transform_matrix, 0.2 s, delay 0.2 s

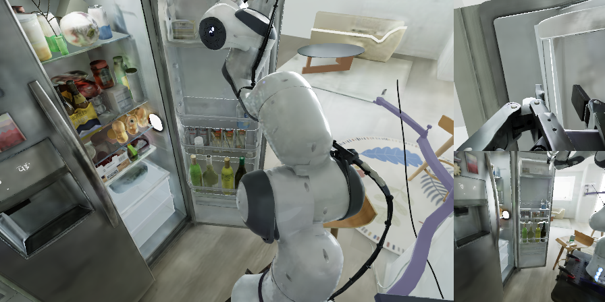R 613 -395 1608, 58 -81 3, 16 8 -98, 36. Camera -66 218 1762, 59 -46 -66, -62 -78 -1
matrix: -0.796 0.159 0.585 0.613 -0.580 0.078 -0.811 -0.395 -0.174 -0.984 0.030 1.608; gripper: 0.036

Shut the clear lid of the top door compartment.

matrix: -0.787 0.165 0.594 0.650 -0.593 0.063 -0.803 -0.421 -0.170 -0.984 0.049 1.605
